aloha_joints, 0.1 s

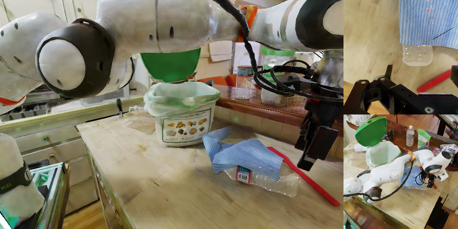R joints -25 65 -4 -28 8 84 27, 683 -321 111, -12 13 -98, 81 59 -2, 83. Camera 290 -517 347, 35 88 -33, 92 -38 -4
[-0.441, 1.131, -0.078, -0.497, 0.138, 1.467, 0.464, 0.98]

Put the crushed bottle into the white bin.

[-0.449, 1.150, -0.078, -0.477, 0.166, 1.468, 0.457, 0.98]
